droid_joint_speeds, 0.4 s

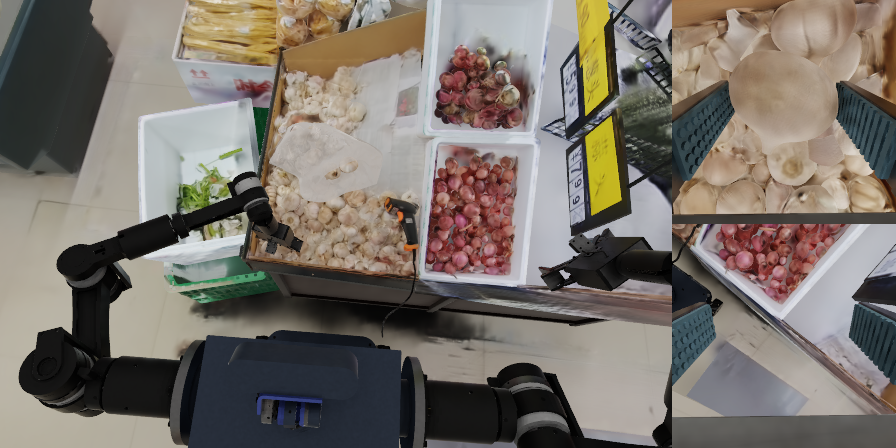R joints 51 -3 -110 101 123 -20, 300 -498 453, 29 -1 -96, 61 -77 20, 84. L joints 16 69 -80 107 -78 -46, 399 129 43, 8 -3 -100, 26 97 -1, 67. Camera 54 -45 1295, 32 1 -95, 7 -100 1

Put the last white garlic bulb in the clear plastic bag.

[0.00, 0.00, 0.00, 0.00, 0.00, 0.00, 0.00, -0.30, -0.01, -0.05, -0.25, -0.15, -0.02, 0.25]
